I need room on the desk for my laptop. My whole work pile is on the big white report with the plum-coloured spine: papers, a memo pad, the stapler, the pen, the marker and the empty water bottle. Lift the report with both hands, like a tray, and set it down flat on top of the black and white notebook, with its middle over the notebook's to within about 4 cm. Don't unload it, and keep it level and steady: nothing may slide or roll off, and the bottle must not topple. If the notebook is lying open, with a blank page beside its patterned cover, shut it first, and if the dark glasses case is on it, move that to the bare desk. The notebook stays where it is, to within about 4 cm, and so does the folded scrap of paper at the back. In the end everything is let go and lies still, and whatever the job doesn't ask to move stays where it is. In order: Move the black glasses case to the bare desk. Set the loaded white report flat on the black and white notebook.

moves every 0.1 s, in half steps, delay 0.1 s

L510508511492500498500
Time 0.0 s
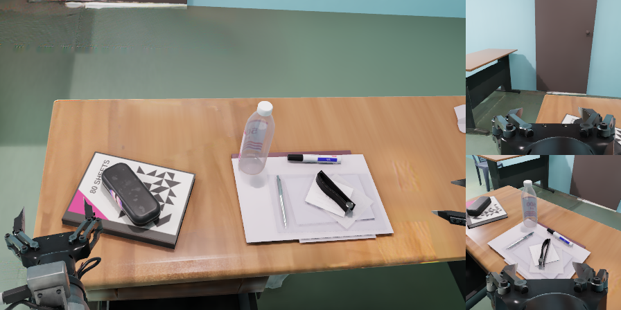C549 R612671377437558552563500577088e675643250 L447673361472527592596499529088e448683211

L520516521484500496500
L541524544473502492500e438474609
L554534560461502489500e393422650
L555532564458502494500
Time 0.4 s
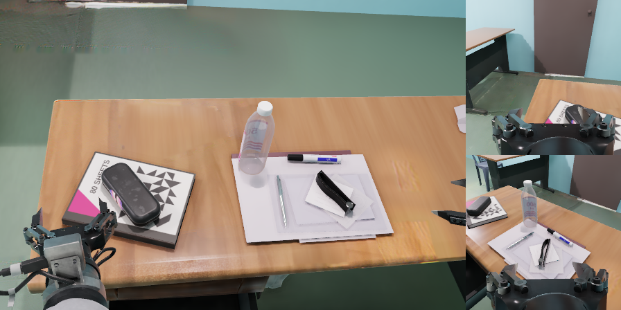C549 R612671377437558552563500577088e675643250 L455681367475548584595497530088e443680228

L559532565458504494500
L566538559473488494500e496468659
L561540549486468499500
L585558534491466496500
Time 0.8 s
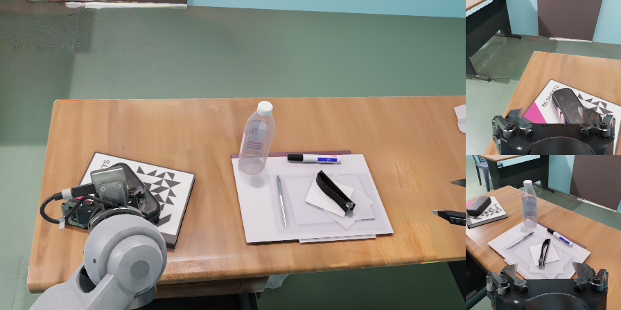C549 R612671377437558552563500577088e675643250 L466688378469565570591500541088e434664260

L580556527495464497500e460242682
L539542519494464507500e485202679
L523540516493464511500e540244665
L499522514497470514500e557326618
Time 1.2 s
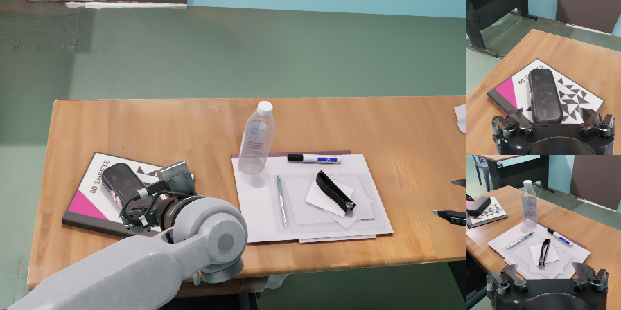C549 R612671377437558552563500577088e675643250 L483700381461571558580496559088e436641286

L492502517501484513500
L497504505499494504500
Le508484508
L496498501e503486503
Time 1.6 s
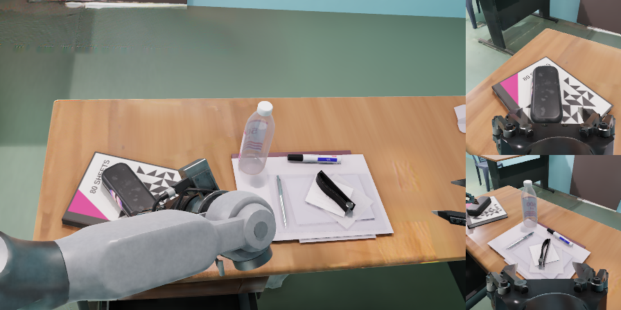C549 R612671377437558552563500577088e675643250 L482700382453569556577500564088e442624298

L497496503
hold
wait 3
L492506506
L484514515
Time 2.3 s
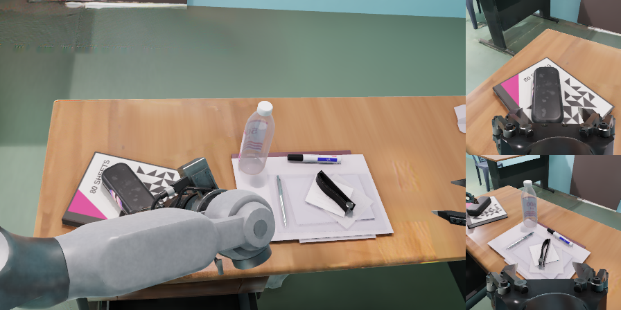C549 R612671377437558552563500577088e675643250 L482700383453568556577500564088e443622298

L469532526e505484505
L459544534500496500500e508484508
L455544535
L462548532
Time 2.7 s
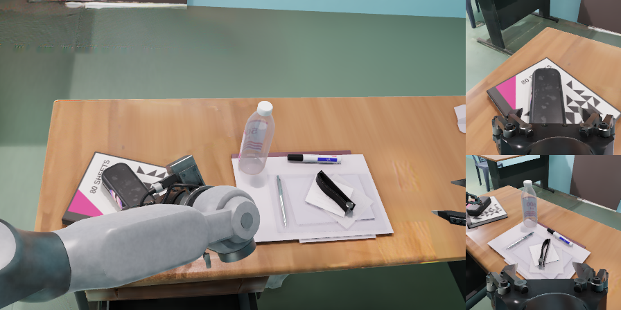C549 R612671377437558552563500577088e675643250 L476707390453568556576499565088e443622299

L474544523
L480532516e508502508
L489522510e508492508
L490512508
